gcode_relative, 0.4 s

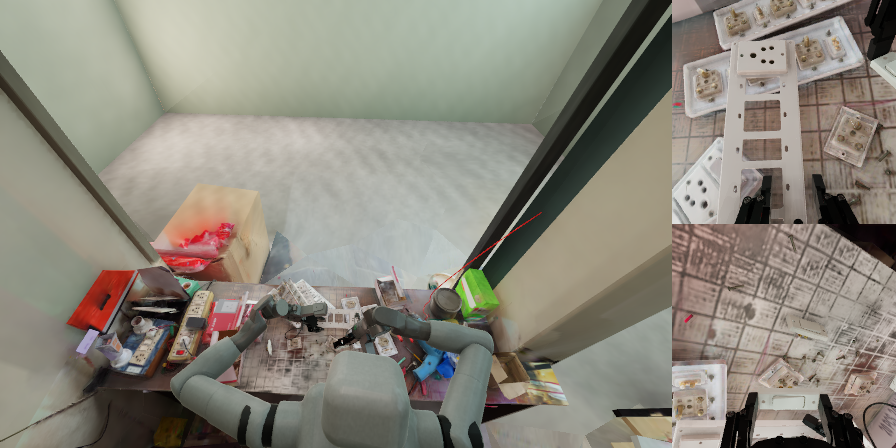R 295 30 86, 2 38 -92, -37 86 35, 57. L 388 124 47, 11 -63 -77, -99 -4 -12, 37. Camera -79 56 1170, 69 2 -73, 5 -100 2

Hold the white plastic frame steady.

T1 G91 G1 X18.2 Y-4.1 Z0.3 A-6.5 B-11.5 C30.9 S52.9
T2 G91 G1 X0.5 Y1.2 Z0.1 A0.1 B-0.1 C0.1 S23.7
